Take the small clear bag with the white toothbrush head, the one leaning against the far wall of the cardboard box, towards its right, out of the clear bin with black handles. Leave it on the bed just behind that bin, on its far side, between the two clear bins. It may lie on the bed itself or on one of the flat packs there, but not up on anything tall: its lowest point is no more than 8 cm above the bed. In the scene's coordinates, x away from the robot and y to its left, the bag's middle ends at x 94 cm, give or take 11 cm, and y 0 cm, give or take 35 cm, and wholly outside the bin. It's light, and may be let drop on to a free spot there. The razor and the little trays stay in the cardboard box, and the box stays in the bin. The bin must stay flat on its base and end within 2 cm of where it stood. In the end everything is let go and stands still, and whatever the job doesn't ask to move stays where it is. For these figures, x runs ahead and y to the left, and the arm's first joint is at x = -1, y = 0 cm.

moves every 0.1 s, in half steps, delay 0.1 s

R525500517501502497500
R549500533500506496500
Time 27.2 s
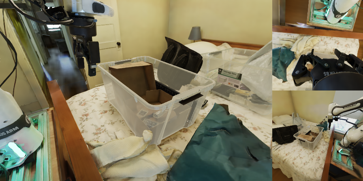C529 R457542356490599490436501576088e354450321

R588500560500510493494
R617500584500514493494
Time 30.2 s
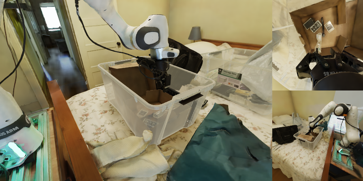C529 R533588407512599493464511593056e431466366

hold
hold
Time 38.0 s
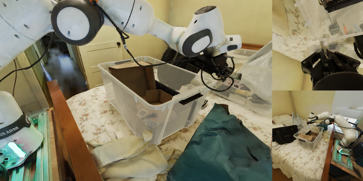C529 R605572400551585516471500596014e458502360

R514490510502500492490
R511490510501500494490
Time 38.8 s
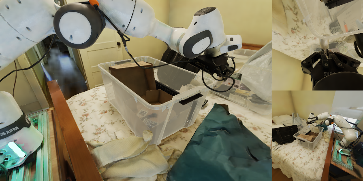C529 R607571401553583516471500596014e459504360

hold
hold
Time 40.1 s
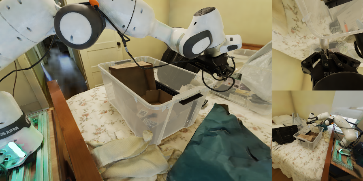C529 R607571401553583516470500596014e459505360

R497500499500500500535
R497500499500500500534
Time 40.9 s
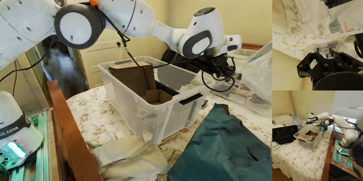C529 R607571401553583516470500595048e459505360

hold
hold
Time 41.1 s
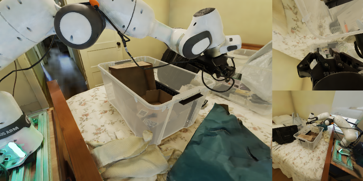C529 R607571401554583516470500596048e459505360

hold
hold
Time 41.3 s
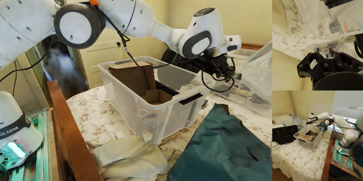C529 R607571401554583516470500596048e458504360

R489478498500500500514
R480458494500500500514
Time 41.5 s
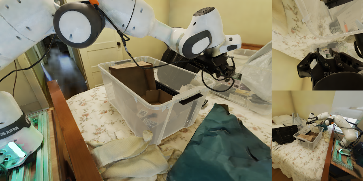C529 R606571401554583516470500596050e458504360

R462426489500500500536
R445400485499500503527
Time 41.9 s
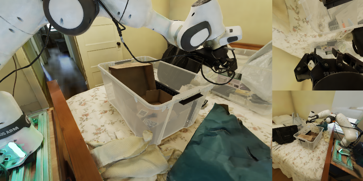C529 R604560400555582517471500596075e455494359

R435418484499498506508
R444440486
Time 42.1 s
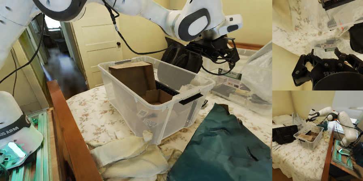C529 R600551399555582517471500596088e451486359

R459470491
R473492496
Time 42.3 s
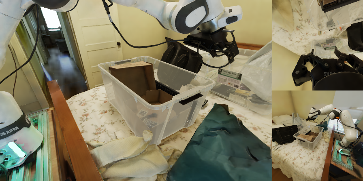C529 R597546398555582517471500596087e448480358

R483506499
R489510502
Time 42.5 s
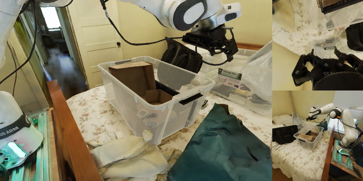C529 R595545397555582517471500596087e446477357

R495506503
R499502506
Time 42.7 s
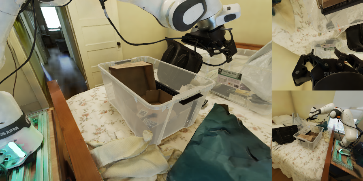C529 R594546397554583516471500596087e446477357

R499500506
R500498504
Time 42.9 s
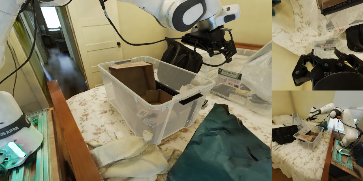C529 R594546397554583516471500596087e446477357

hold
R503496501
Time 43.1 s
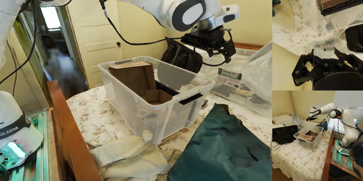C529 R594546398553583517471500596087e446477357

R504498500
R504498500
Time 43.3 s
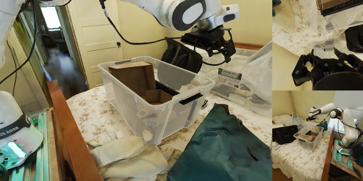C529 R593546398553583516470500595087e446477357

R504500500
R504500500
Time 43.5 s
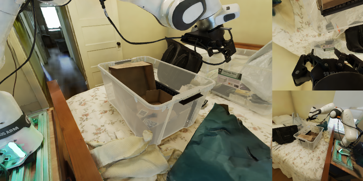C529 R593546398553583517470500595087e446477357

R504502500
R504502500
R504504500
R504504500
R504504500
R504504500
R504502500
hold
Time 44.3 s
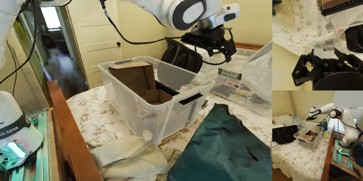C529 R594546398553583516470500595087e446477357

hold
hold
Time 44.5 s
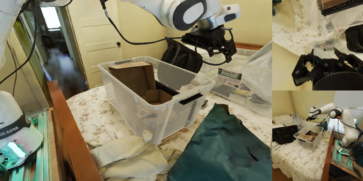C529 R594546397553583516470500595087e446477357

hold
hold
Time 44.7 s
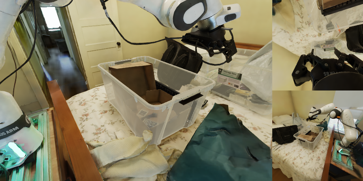C529 R594546397553583516470500595087e446478357

hold
hold
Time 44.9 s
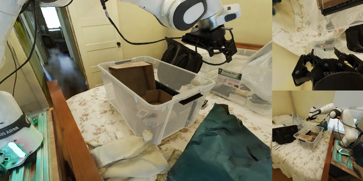C529 R594546397553583516470500595087e446478357

done
